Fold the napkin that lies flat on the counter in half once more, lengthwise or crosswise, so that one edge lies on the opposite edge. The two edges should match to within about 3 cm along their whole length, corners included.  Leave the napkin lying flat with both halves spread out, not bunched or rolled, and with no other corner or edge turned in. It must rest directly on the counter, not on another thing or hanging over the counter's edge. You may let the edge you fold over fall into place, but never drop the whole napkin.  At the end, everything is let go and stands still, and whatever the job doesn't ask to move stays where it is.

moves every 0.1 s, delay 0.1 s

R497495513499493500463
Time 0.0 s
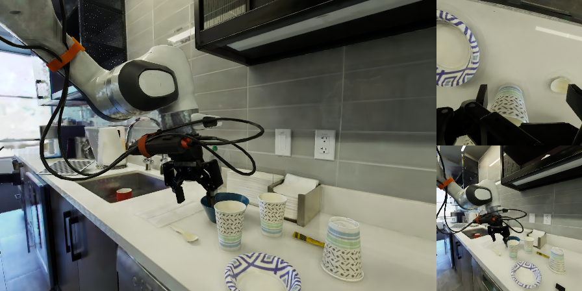C506 R488551369516599505415511551083e400442286

R494490526498485501463
R491486539498478501465
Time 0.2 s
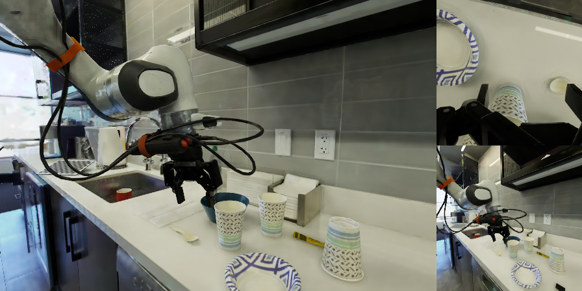C506 R487551369516599505414511549077e400442286

R490484546497475502474
R490485549497474503483
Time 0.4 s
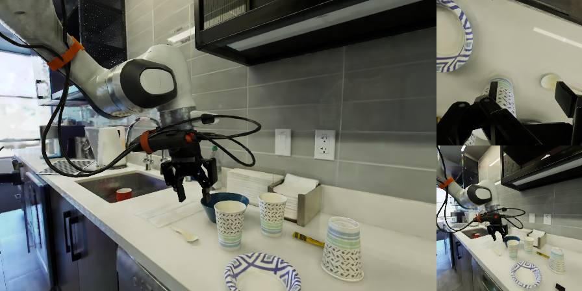C506 R486549375516599506409512539058e401442287

R490488550496474504492
R491490551496474504500
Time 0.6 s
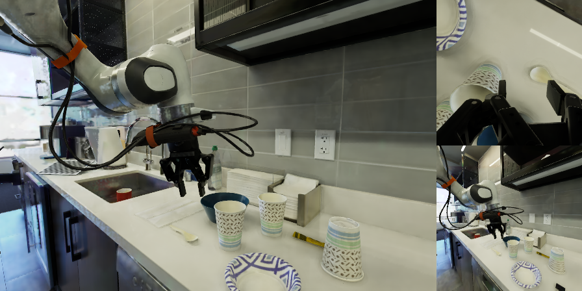C506 R484547381515599507405512527046e403442289

R491492552496474504500
R491494552496474504500
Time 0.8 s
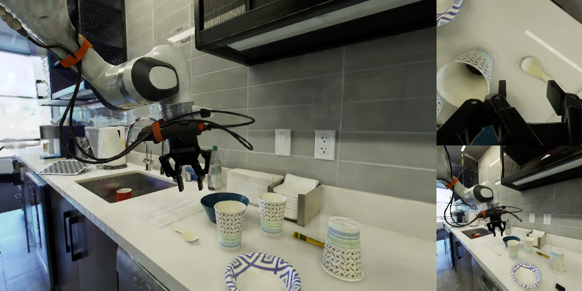C506 R482545388513599507402512514046e406442293

R491495552496474504500
R491497553496474504500
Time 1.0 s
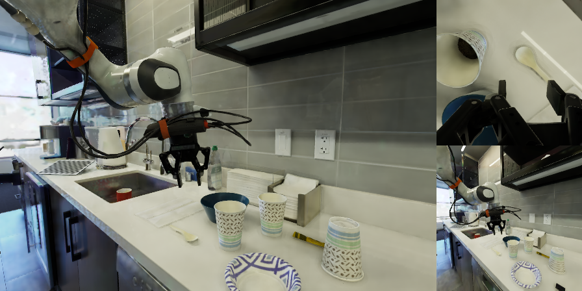C506 R480545395511599507401511501046e408442297

R491497553496474504500
R491498553496474504500
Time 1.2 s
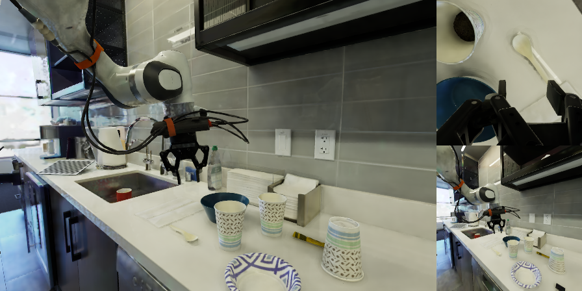C506 R479544402510599506401510488046e411442301

R490499554496474504500
R490500554497474504500
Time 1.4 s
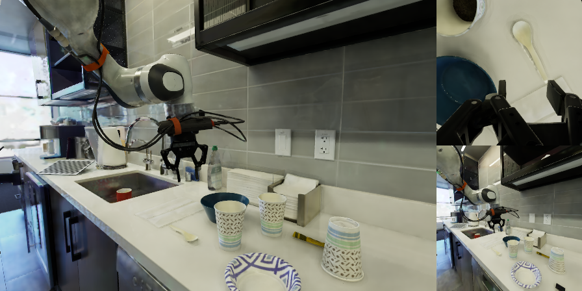C506 R477544408508600506403509476046e413443306

R490501554497473504500
R490502554497473504500
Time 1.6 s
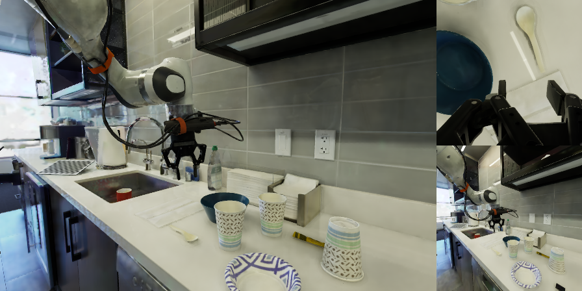C506 R475545415507600505407508463046e416445311

R491502554496473504500
R491502551497475504500
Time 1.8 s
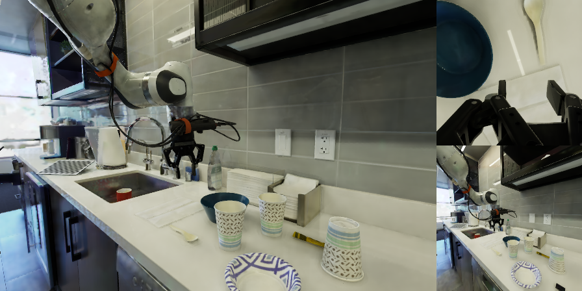C506 R473545422505600504413507451046e418446317

R493502547497478504500
R494502540498482504500
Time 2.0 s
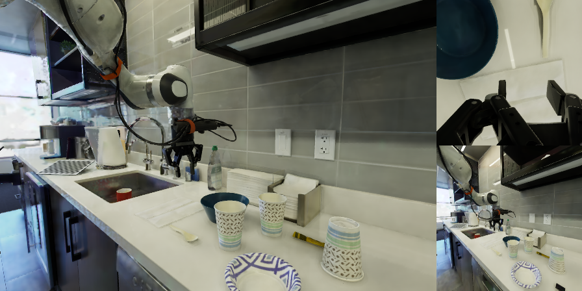C506 R472546429504600503420505440046e420449322

R497500529498487503500
R497499524499489503500
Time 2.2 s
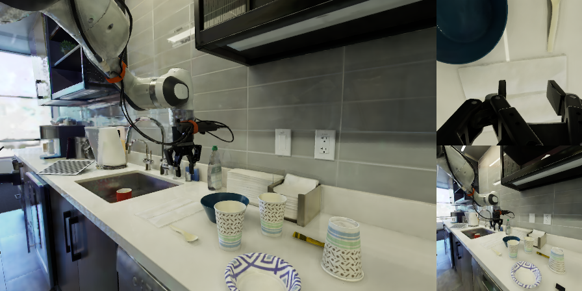C506 R471547434503600502425503434046e422451326

R497498521499490502500
R496497519499491502500
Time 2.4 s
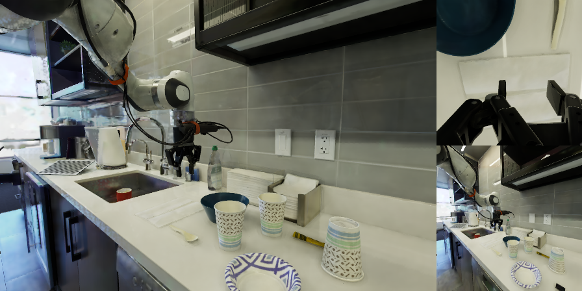C506 R470548437502600502428503430046e423452329

R496497518499492502500
R497497516499492502500
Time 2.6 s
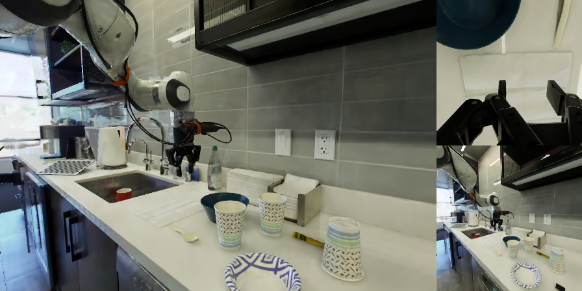C506 R470548439502600501431502428046e423453330

R497497515499493502500
R498498515499493501500
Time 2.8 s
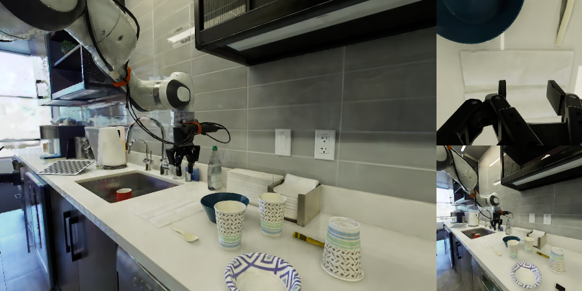C506 R469548440501600501433502425046e424454332

R498498514499493501500
R498497511499495501500
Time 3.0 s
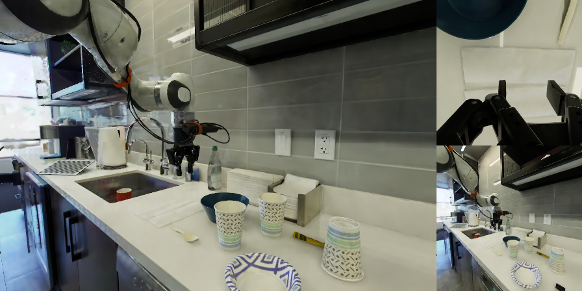C506 R469548442501600501435501424046e424455333

R499497508499496501500
R500496506
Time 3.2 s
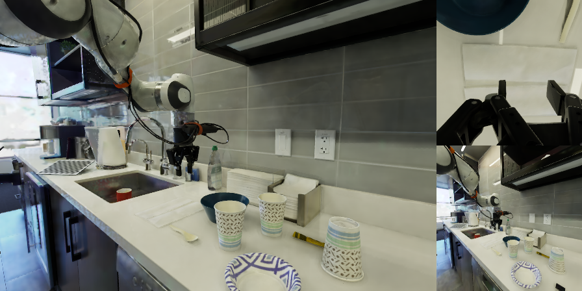C506 R469549443500600501437501423046e425456334

R500495504
R500495504
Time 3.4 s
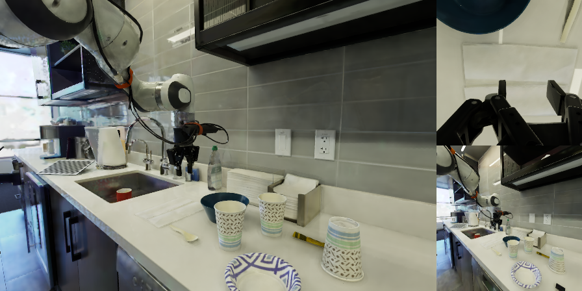C506 R469549444500600500437501422046e425456334

R500495503
R500496503
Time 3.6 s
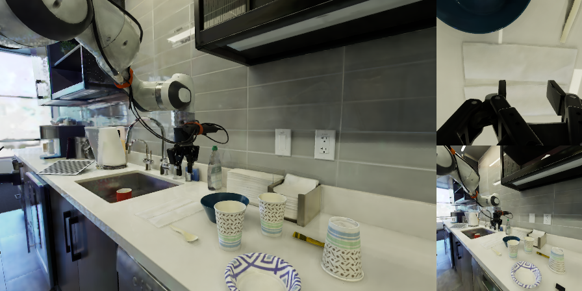C506 R469548444500600500438500422046e425456334

R500498502
hold
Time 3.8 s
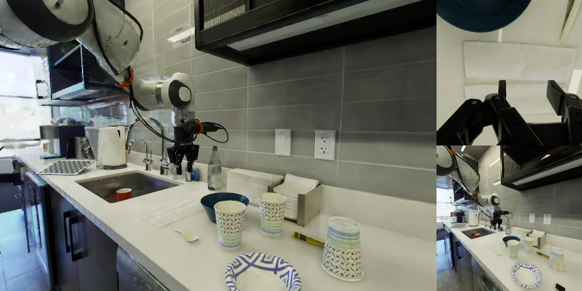C506 R469548444500600500438500421046e425456335

hold
hold
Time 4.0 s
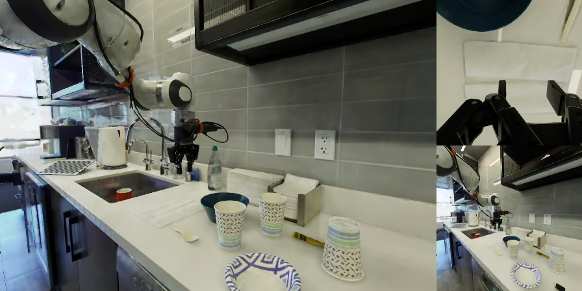C506 R469548444500600500439500421046e425457335

hold
hold
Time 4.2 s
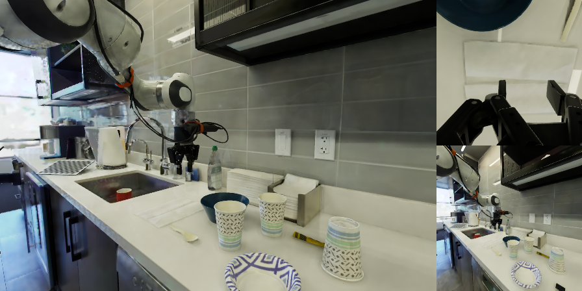C506 R469548445500600500439500421046e425457335

hold
R502509511500501499500
R504519523
R506528533500501498500
R506525530500502497500
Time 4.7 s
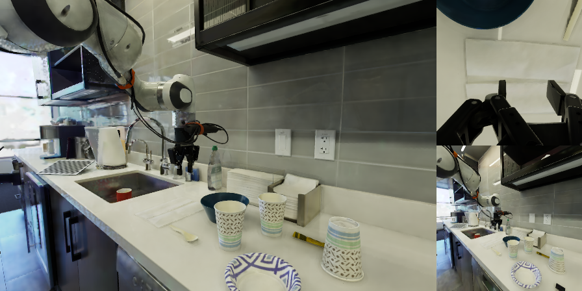C506 R469550447499600500439499421046e426458337

R507528533500503496500
R508528536500503496500
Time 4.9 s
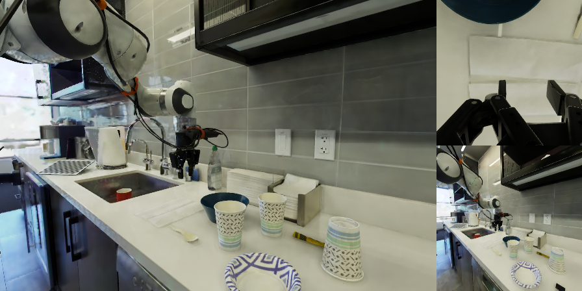C506 R469554450499600499439499420046e428462341

R509530541500503495500
R509524533501503496500
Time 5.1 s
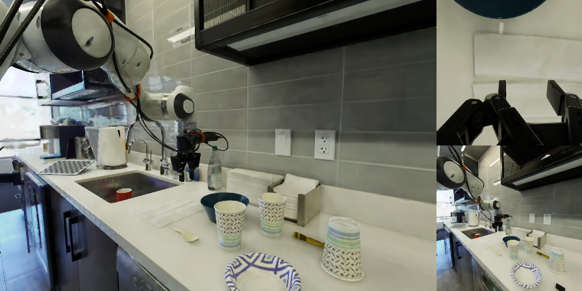C506 R469558454500600498439499420046e429465345

R509527533501504496500
R510529533500504495500
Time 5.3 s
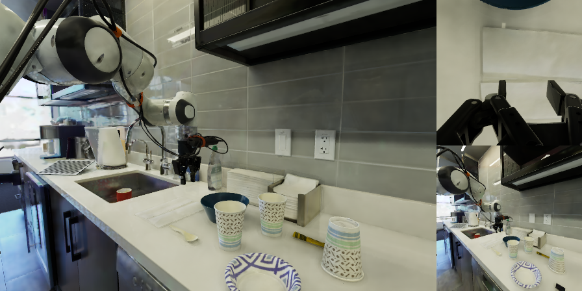C506 R470562459501600498439499421046e430470349

R511533536500504495500
R509526529500504495500
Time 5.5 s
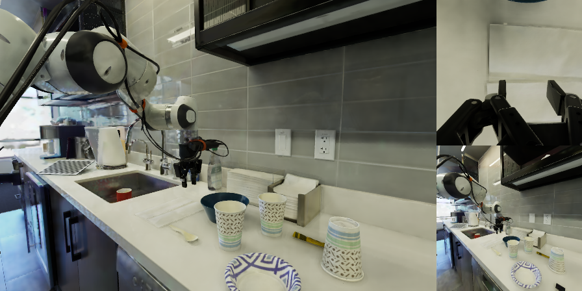C506 R470566463502600498439500421046e431474352

R508528525500504495500
R508526519500503495500
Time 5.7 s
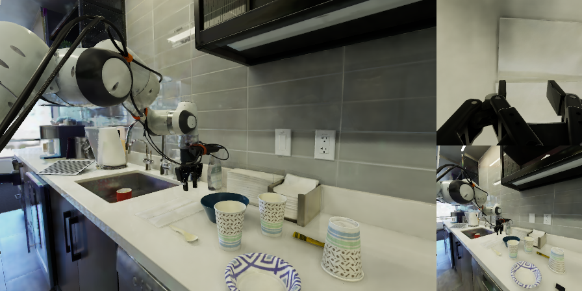C506 R471571467502600498438500421046e431479356

R508524517500503495500
R507522515500503495500
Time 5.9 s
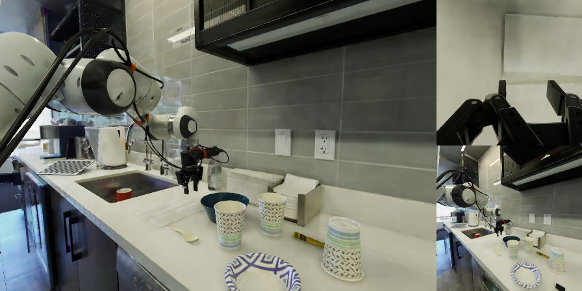C506 R471575468503600498438500421046e432483358

R507519514500503495500
R507516513501503495500
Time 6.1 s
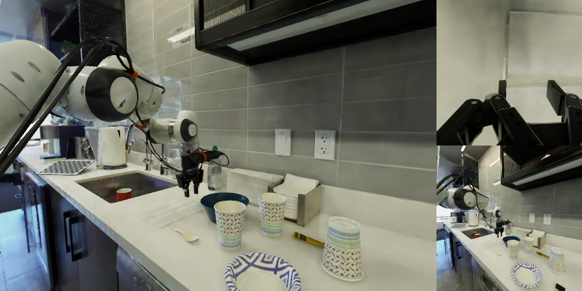C506 R471579470504600497438500422046e432486360

R506511511501503496500
R506509509501503496500
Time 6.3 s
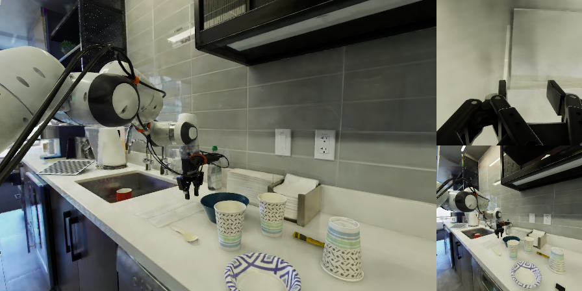C506 R471581471504600497438500422046e432489361

R506508507501503496500
R505508506501503496500
